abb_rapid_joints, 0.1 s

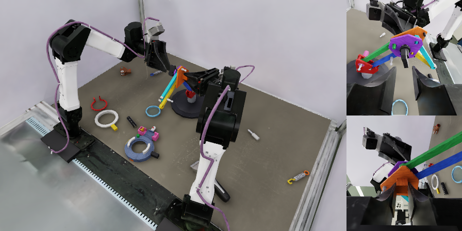R joints 18 109 60 50 -57 89, 378 -9 228, 24 97 0, 1 0 -100, 21. L joints -6 107 65 43 84 -24, 377 95 228, 0 -100 0, -92 0 39, 32. Camera -230 -399 776, 54 42 -73, 60 -80 -1
T_ROB_R: MoveAbsJ [18.4,109.4,60.3,49.6,-57.3,88.8], vmax, fine, tool0;
T_ROB_R: g_MoveTo 21.2;
T_ROB_L: MoveAbsJ [-5.7,106.6,64.9,42.6,84.2,-23.6], vmax, fine, tool0;
T_ROB_L: g_MoveTo 32.3;

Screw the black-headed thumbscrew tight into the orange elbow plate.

T_ROB_R: g_MoveTo 0.6;
T_ROB_L: MoveAbsJ [-7.2,107.5,65.2,45.0,82.8,-29.4], vmax, fine, tool0;
T_ROB_L: g_MoveTo 31.7;
